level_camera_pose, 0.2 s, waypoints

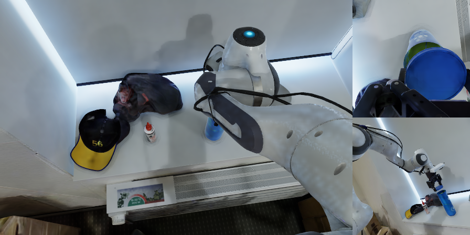R 149 746 415, 1 100 4, -12 4 -99, 79. Camera 985, -1 89 45, 100 1 0
R537687354501600504488504401079

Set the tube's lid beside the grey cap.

R538687355500600500490500401039
